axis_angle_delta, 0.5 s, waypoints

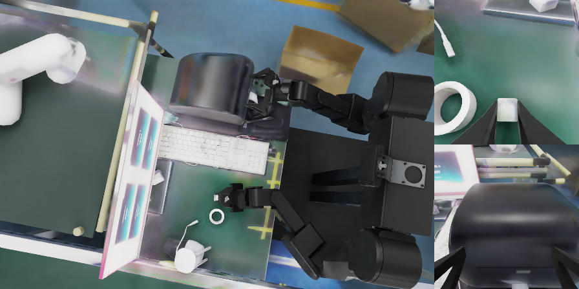R 373 -233 203, 92 0 -38, -1 -100 -2, 99. L 409 139 28, 77 16 -62, 21 -98 0, 22. Camera 424 126 1260, 2 -15 -99, -98 -19 1

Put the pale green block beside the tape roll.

left position: -0.1 0.1 -1.2; rotation: -0.27 0.88 0.38 1.5; gripper: 0.0
